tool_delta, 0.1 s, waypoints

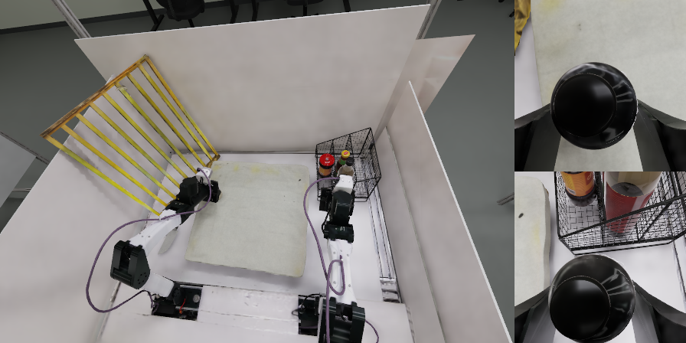R 183 870 384, 17 52 84, 98 0 -20, 65. L -348 927 491, 26 58 77, 95 0 -32, 65. Camera 1064, -12 84 52, 99 14 0

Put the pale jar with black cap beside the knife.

R501500500501500499459 L525481464510509494459
